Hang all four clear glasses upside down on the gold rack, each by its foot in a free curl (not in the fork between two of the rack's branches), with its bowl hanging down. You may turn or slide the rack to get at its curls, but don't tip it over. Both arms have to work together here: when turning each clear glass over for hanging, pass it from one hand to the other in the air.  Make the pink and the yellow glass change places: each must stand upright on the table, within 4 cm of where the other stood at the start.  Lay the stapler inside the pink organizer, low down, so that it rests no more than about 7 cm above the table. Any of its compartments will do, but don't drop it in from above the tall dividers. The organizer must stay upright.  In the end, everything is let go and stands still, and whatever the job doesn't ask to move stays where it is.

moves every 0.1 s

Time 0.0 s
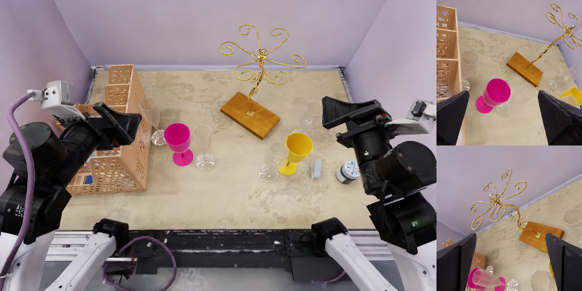C561 R568614337502497600578562500087 L445621333527517595589458482087

R490500505500496498489
R480499509500492495489
R459501518499484490492
R441501525500477486500
R426499527501471483500
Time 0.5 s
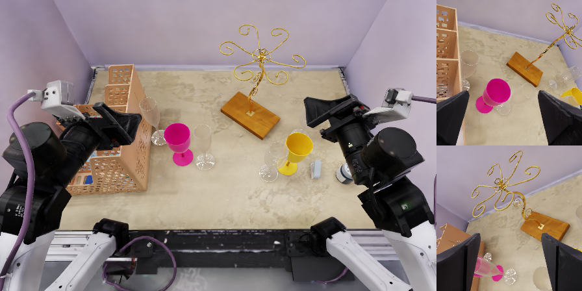C561 R556619342487504599583556508077 L445621333527517595589458482087

R419495524504469483500
R414489518508467484500
R412486513510467485500
R413486511512467486500
R413488511512467487500
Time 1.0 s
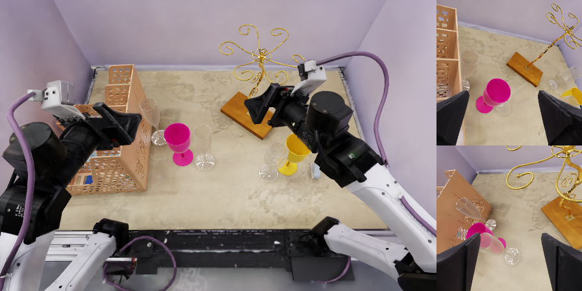C561 R523628353452518586584537539077 L445621333527517595589458482087

R414489510513468489500
R414490510513468490500
R414494511514467490500
R415498513514467491500
R417502516514467492500
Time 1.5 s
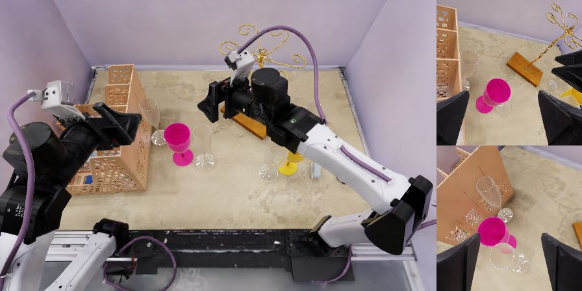C561 R491636360428526564569521569077 L445621333527517595589458482087

R418505517514466493500
R423509519515466495500
R427513519515466496500
R438515517514468498500
R447515515513470499500
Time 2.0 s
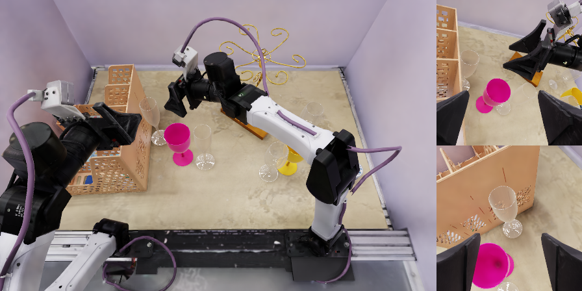C561 R463649372412531537541509591077 L445621333527517595589458482087

R461512510511475500500
R470509507510479501500
R481503503508484502500
R488499503507488502500
R494493502505491502500
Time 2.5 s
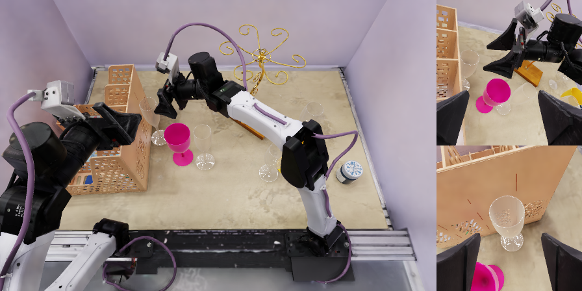C561 R452657375407530520522504597077 L445621333527517595589458482087

R497489501505494502500
R499488500504496502500
R500489499503497502500
R500490499503497502500
R500489499503497502500
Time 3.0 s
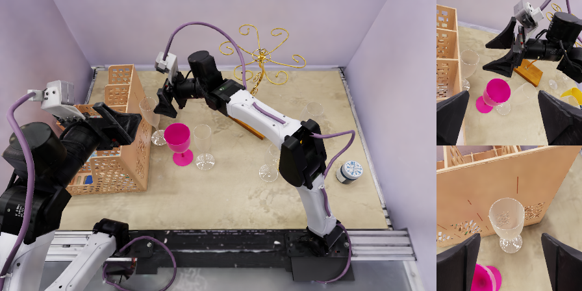C561 R452657375406530518520502598077 L445621333527517595589458482087

R500490500503498502500
R500491501502499502500
R500494501
R500495500
R500496500
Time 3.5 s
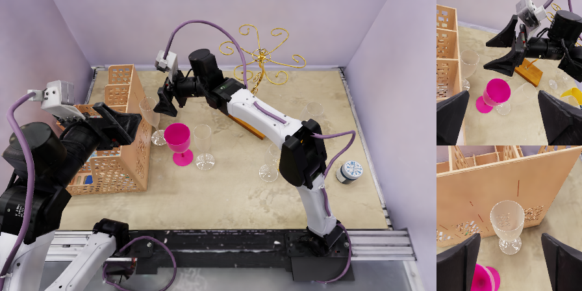C561 R452655375406528517518501598077 L445621333527517595589458482087

R500497500
R500497500
R500497500
R500497500
R500497500
R500497500
R500497500
R500498500
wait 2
R494504498
R488510497
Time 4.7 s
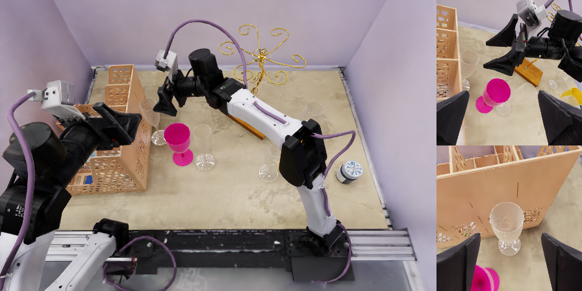C561 R451655375405527517518500598077 L445621333527517595589458482087

R481518498
R476528501
R470539501
R468546502497500498500
R471544503497501498500
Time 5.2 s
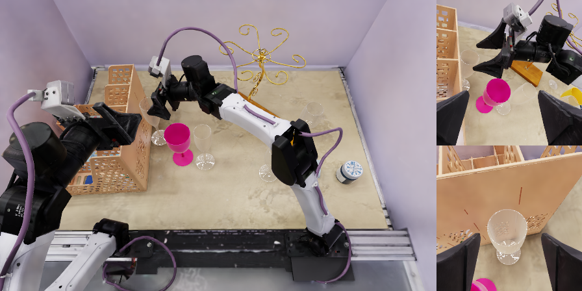C561 R445661376405526517517499599077 L445621333527517595589458482087

R474537504498501498500
R481523503
R486513501
R491510499
R492509499
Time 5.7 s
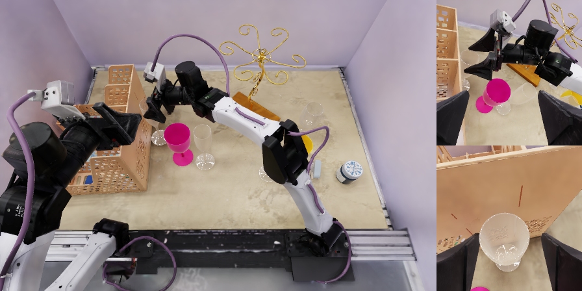C561 R441666377405527518518498598077 L445621333527517595589458482087

R493511498
R496512498
R498510499497501499462
R501505500498501499462
R502501501499500500472
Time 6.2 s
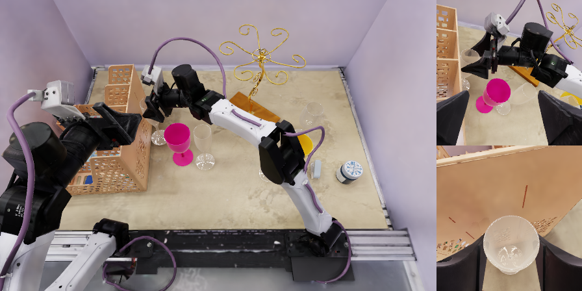C561 R439669376406528518518500598054 L445621333527517595589458482087

R502501500500500500486
R501501500500500500486
R502501500500500500486
R502502500
R502502500
R505494500
R508486501
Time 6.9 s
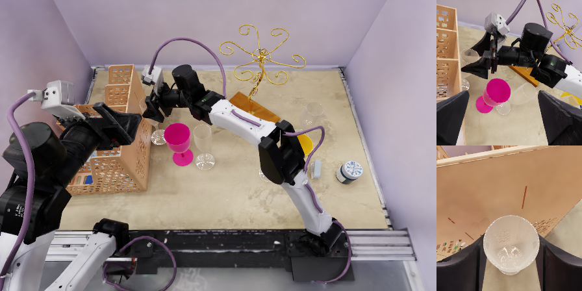C561 R439669376405527518519500598054 L445621333527517595589458482087

R511479504500501499490
R512471504500502499490
R515463510502506500490
R518455516504509502490
R522446524507514504490
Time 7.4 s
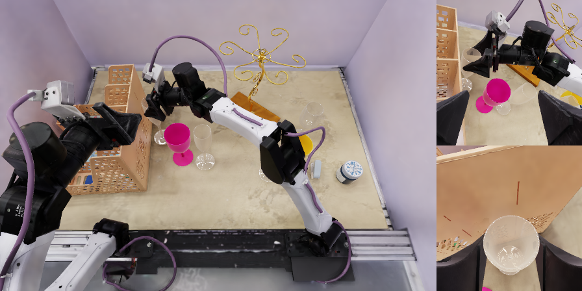C561 R441669378407530521522501597054 L445621333527517595589458482087

R525436528509518506490
R532423532510523509490
R537413534511527512490
R547404531509530516490
R554399529508533519490
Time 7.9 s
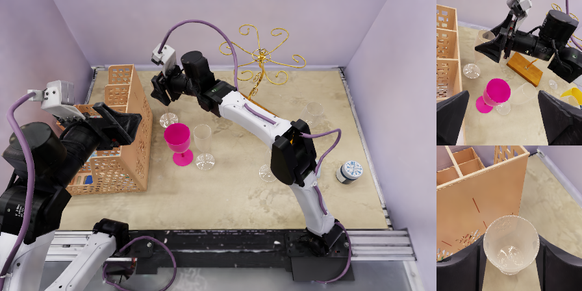C561 R451654388415524546547498588054 L445621333527517595589458482087

R561397520504532523490
R565395512501531526490
R569398500498528530490
R571402492495526532490
R572413483492524534490
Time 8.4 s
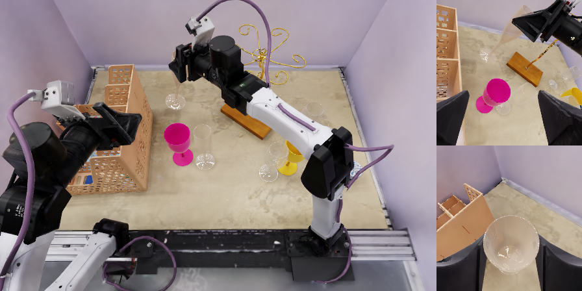C561 R473628390431509572572517567054 L445621333527517595589458482087

R570423478490522535490 L499499501500499499500
R568437474488520535490 L505496503499499494500
R566448472487519535490 L510493506499498488500
R565458471487518536490 L521488510498498480500
R564465470486517536490 L529483514498497473500
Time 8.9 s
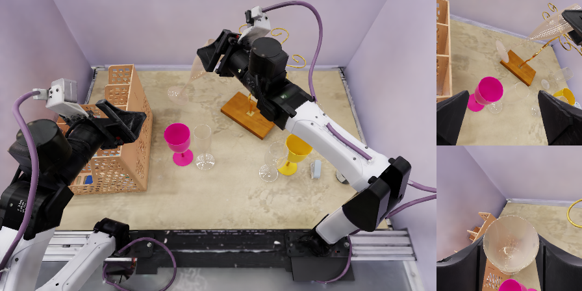C561 R496613379448501586573553543054 L449622334530518594584449483087

R562470469486517536490 L533477516498495467500
R561472468487516536490 L533474518498493464500
R560479467486516536490 L532471517498492462500
R560486466486516535490 L532470516498491461500
R559491467486516535490 L533468515497491461500
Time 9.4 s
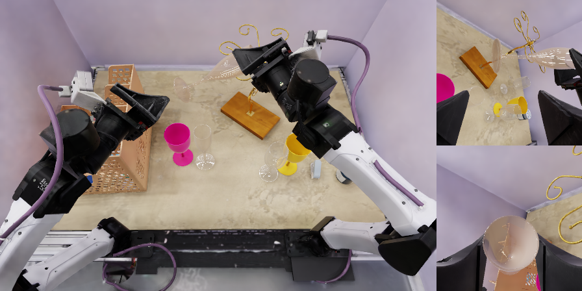C561 R517606366465497594550584521054 L465617339535514593560421489087

R558496468486516535490 L533468514497491461500
R554500471487515533490 L532469513497491461500
R551503474488514530490 L530467511498491461500
R543506479490512526490 L525466508499492464500
R537508483491511522490 L521468506499492467500
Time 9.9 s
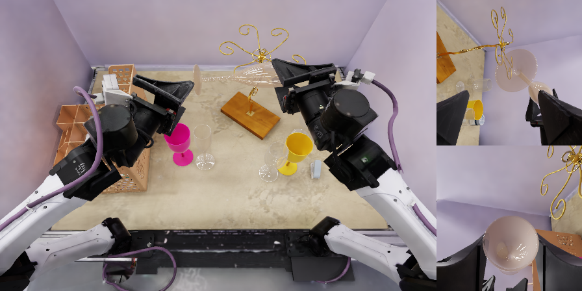C561 R534605354480499598517598505054 L481614343534510593528404500087

R528508488493509517490 L515469504500493471500
R522507492495507512490 L512472503501494474500
R516506496496506508490 L506474502501495479500
R513504497497505506490 L503476501502496483500
R510502498498504504490 L500480500502496488500
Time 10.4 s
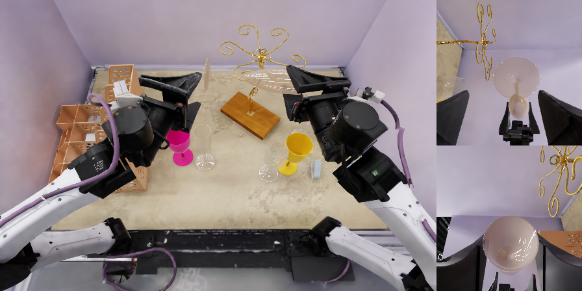C561 R540607351486501599503600500054 L487611344532506595507400503087

R508502499498503502490 L498482499502497491500
R506501499 L497483499502498493500
R506501500 L496484499503498494500
R506500500 L496484499503499495500
R505499500 L497485499503499496500
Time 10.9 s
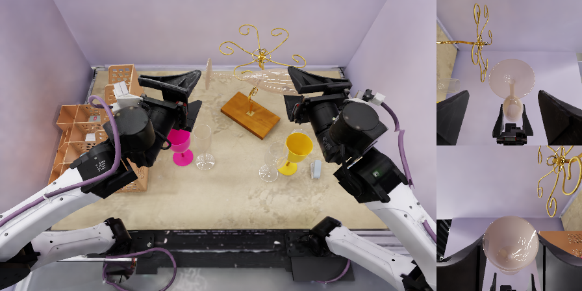C561 R541608350487502599502600498054 L487609344530504595504400503087

R505498500 L497487498502499496500
R504497499 L497488498502500497500
R503496499 L498490498
R502495499 L498492498
R501495499 L499495499
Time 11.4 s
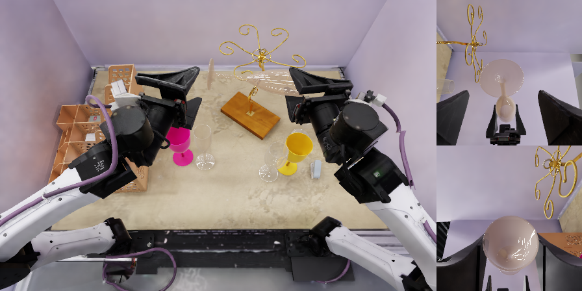C561 R542608351488503599503600497054 L487607344530502596501400502087

R500496499 L499497499
R500496499
R500496499
R500496499
R500497499
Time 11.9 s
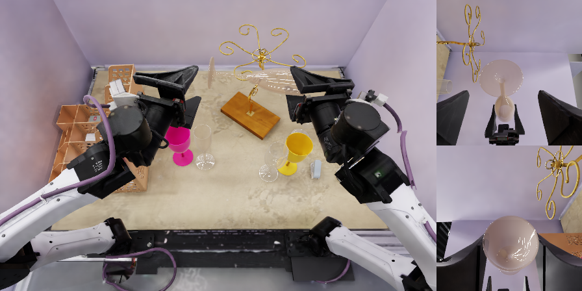C561 R542607350488502599502600498054 L486606344530501596500400501087

R499499500 L501502500
hold
L501502500
hold
L501502500
L501502500
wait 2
L501502500
R492501496500497500490 L500503500
R484501493500494500490 L500503500
R478501489500491500490 L500503500
R474501486500490500490 L500503500
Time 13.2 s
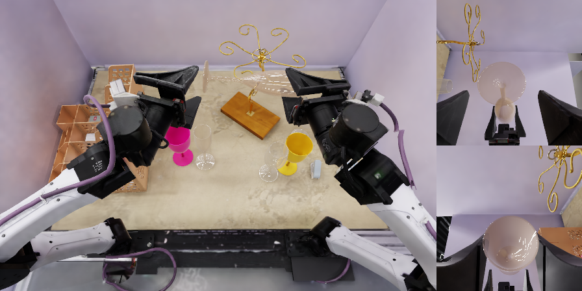C561 R538607348483502599502600498054 L486606344530501595500400501087

R477501487500491500490 L500503500
R480501489500492500490 L499503501
R489501494500495500490 L500503500
R494501497 L500503500
R496501498 L500503500
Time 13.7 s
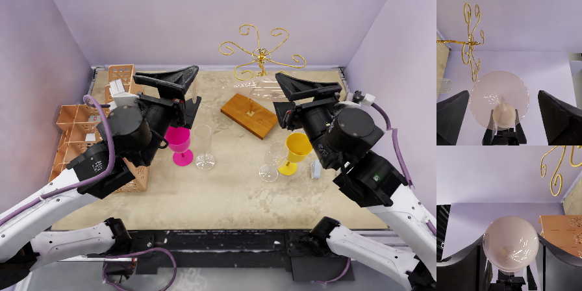C561 R533607345476502597502600498054 L486606344530501595500400501087

R496501499 L500504501
R497501499 L500504501
R496501498 L501504501
R497501499 L501504501499500501465
R497501499 L500503500499500501465
L500502500500500500475
R499502500 L500501500500500500482
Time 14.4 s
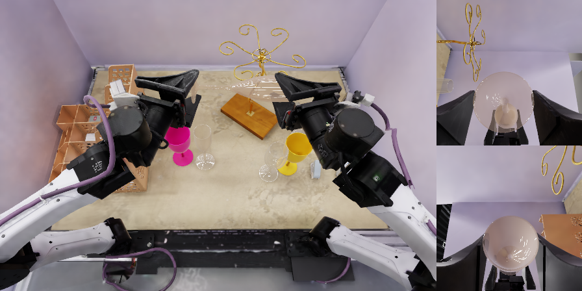C561 R533607345476502597501600498054 L486606344530501595500400501070

R499502500 L500502500500500500482
R499502500 L500501500500500500482
R499502500
R499502500
R499502500
R499502500
R499502500
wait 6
R500502500500501499534
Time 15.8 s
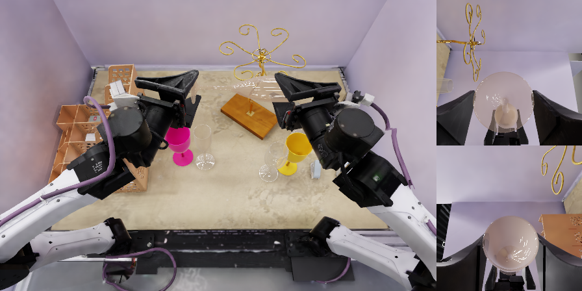C561 R532607345475502597502600499056 L486607344530501595500400501070

R500503500499501499534
R507504488499501498529
R516505476499502497500 L500496500
R523505464499502491500 L501496500500500499490
R528504459499502484500 L501496500500500500490
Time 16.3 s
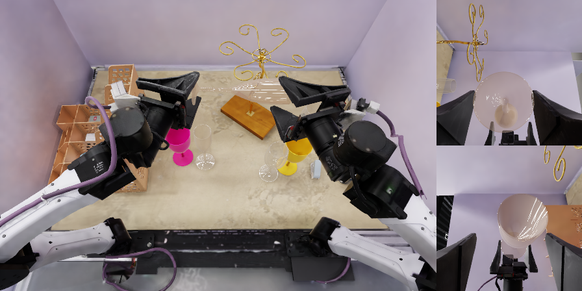C561 R533605336470500595502600500087 L486608344530502595502400502070

R519508486498504473500 L487497505502498505490
R510508511497506465500 L472497511503496510490
R499514537496506458500 L447495516506493517490
R492522547494504454500 L429493516508491523490
R492523548493500454500 L426491509509493528490
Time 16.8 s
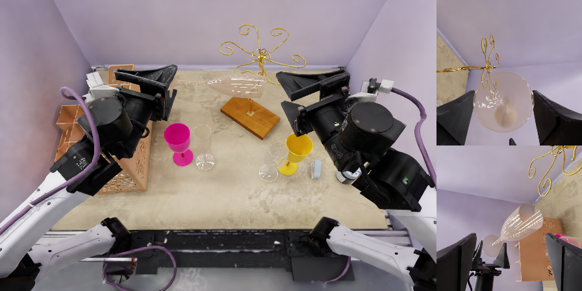C561 R534605342476512596537593498087 L469608350519503598518402499070

R495517544494497456500 L433494502508495532490
R500512542496495458500 L451495499506500536490
R503510542496494459500 L464493498505504537490
R507509544497493459489 L480485500505509537490
R507511547497492459490 L491478502506512536490
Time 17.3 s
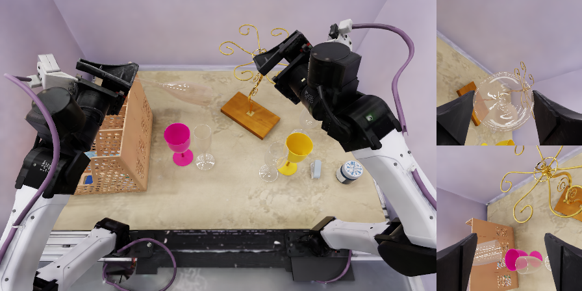C561 R530609362480528594575566496081 L447607353512504599556417497070

R508517549496492458492 L502475507506515536490
R509520549495492458500 L507476511506516536490
R510521548495492460500 L511481515505516536490
R513522546495492462500 L513484516505516536490
R515523540495493466500 L515489516505517535490
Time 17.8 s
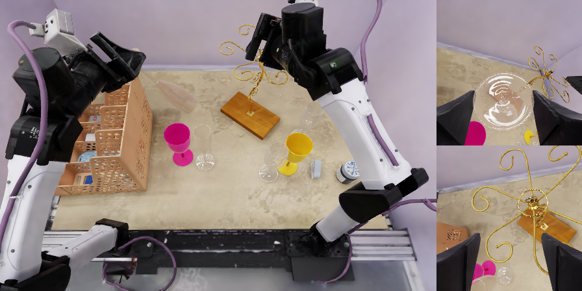C561 R529616384485540590596528503077 L450603360527511596583447483070

R516521534495494469500 L514490514506517534490
R515518525496495474500 L516496514505517533490
R515514520497496479500 L517503514504517532490
R515509512497498484500 L517506512503516529490
R515504508498499488500 L518507509503515526490
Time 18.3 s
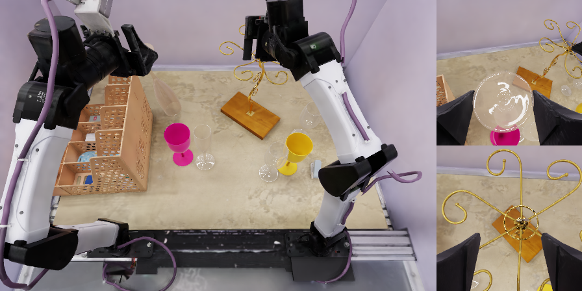C561 R530623394489547587599504511077 L456606368539523589592480465070

R514501504499501492500 L515504505503513521490
R514500501499502494500 L513501503504511517490
R513500500499502496500 L509497501504508512490
R513499500499503497500 L507493500504506508490
R513499501500503497500 L505490499504504504490
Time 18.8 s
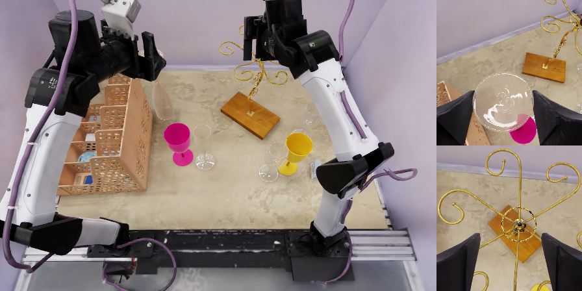C561 R530624394489548587599501512077 L459610370543532584589497455070

R513499501500503497500 L503487499505503502490
R511499501500503498500 L503487498504502500490
R508498500 L503487498504502500490
R505498499 L503487499504502499490
R503497500 L503488499504502499490
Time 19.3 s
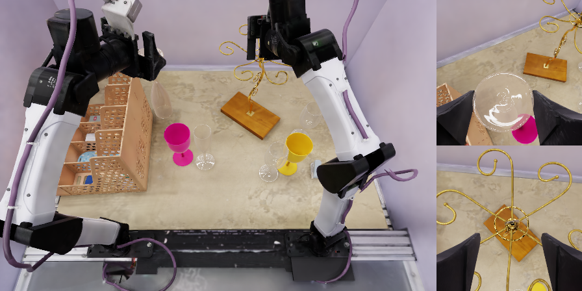C561 R533623395491549587599499510077 L459609370544531584589499454070

L503491499503501499490
L502494500
L501495501
L499496501
L499497502
L499497502
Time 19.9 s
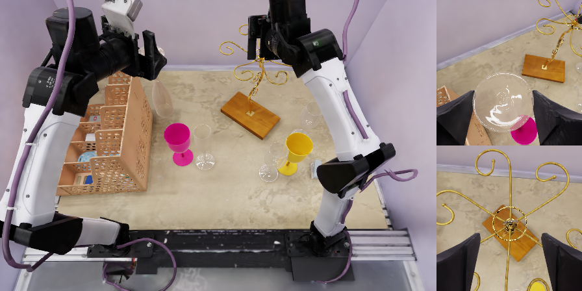C561 R533623395492548587600498510077 L460608370545530584588499453070

L499497501
L499498501
hold
hold
hold
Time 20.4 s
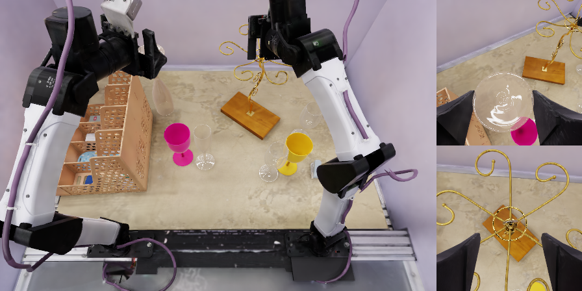C561 R533623395492548587600498510077 L460607370545528584588499453070

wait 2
R499504506
R498508513
R497512519
R495512523
R494510518
R494505513503498502500
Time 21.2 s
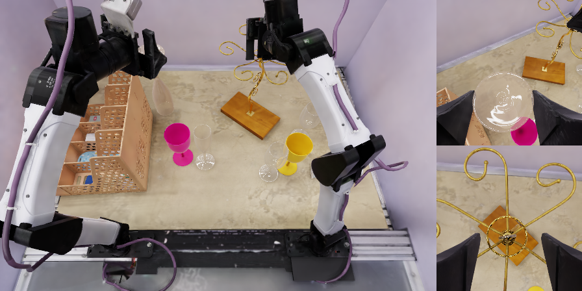C561 R534629401495551586600497508077 L460607370545528584588499453070

R495503506504498502500
R495505503503498502500
R497505500503498502500
R498496497505498503500
R498492496506498503500
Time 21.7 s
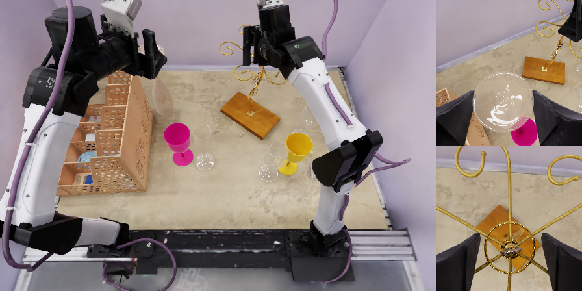C561 R533638403495552585600497508077 L460607370545528584588499453070

R499492493505498503500
R500493493504498502500
R500493493503498502500
R500493493502498501500
R500493493
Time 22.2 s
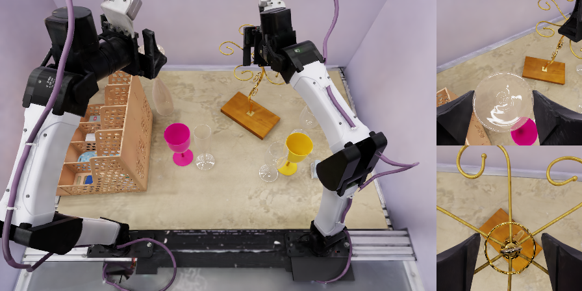C561 R533637403495550587600498508077 L460607370545528584588499453070

R500493493501498501462
R500493493501498501462
R500494493501498501473
R501494494501499500475
R501494496501499500475
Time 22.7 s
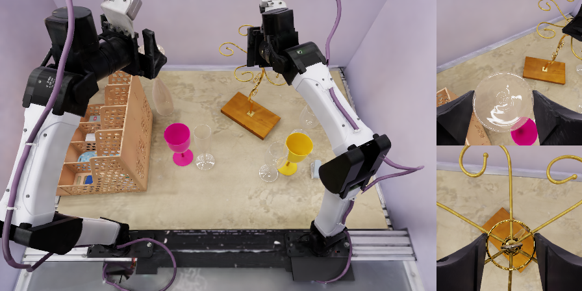C561 R532636402492549587600499510058 L460607370545528584588499453070

R501497499501500500482
R501497501501500500483
R501497501501500500483
R501497501
R501498500
R500495500
R500492500
R500489500
R499486500501499500490
R497483499502497500490
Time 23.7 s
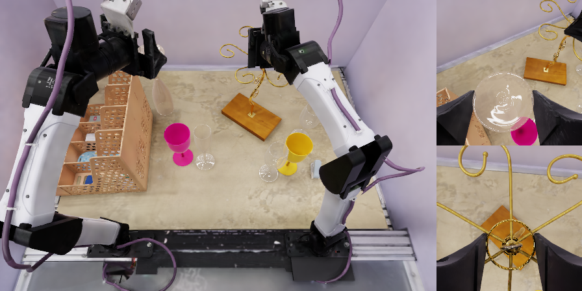C561 R533636400492552585599498510058 L460607370545528584588499453070

R494480501503496501490
R490481502505494502490
R488481502505493502490
R485482502506491503490
R482482499506489503490
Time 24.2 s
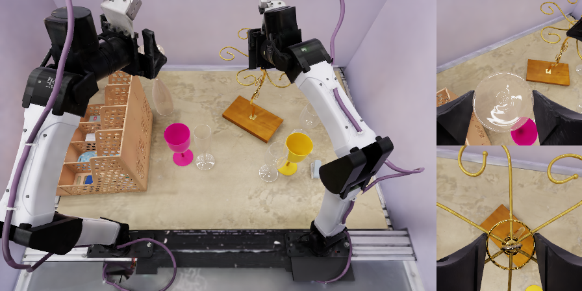C561 R532636398489554584599496515058 L460607370545528584588499453070

R480483496506487503490
R478483492506485504490
R477484489506484504490
R475484487505482505490
R473483487505481505490
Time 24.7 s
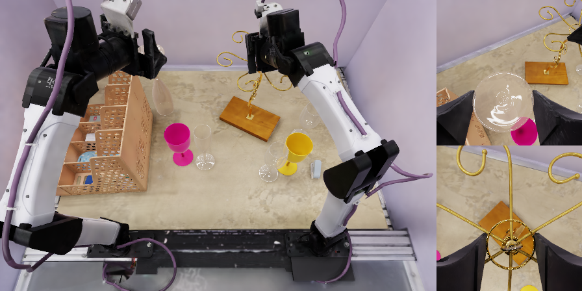C561 R529636395479554581596496528058 L460607370545528584588499453070

R471483487505481505490
R471483486506481506490
R471483485506481506490
R470483484505481506490
R469483485504481506490
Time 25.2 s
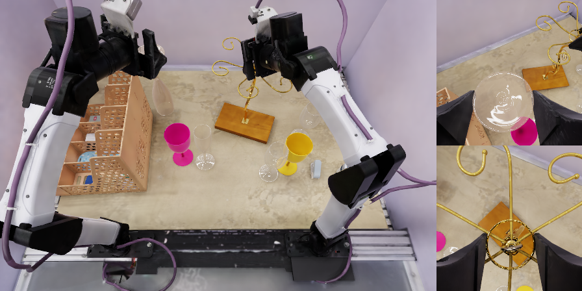C561 R525636391465554576590496544058 L460607370545528584588499453070

R469483486504482506490
R470483485505482506490
R471483485505484506490
R472483485505485506490
R474485487504486506490
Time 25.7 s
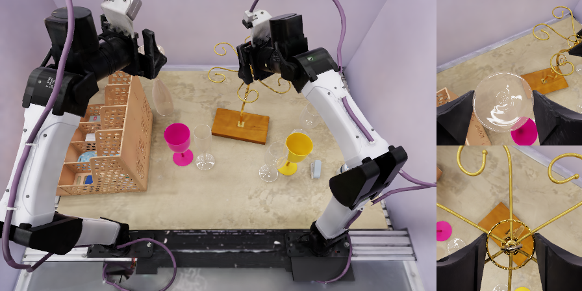C561 R520637387455554571583497555058 L460607370545528584588499453070

R475487489504487507490
R477490490504489507490
R478494491504490506490
R480497493503492506490
R481500495502493506490
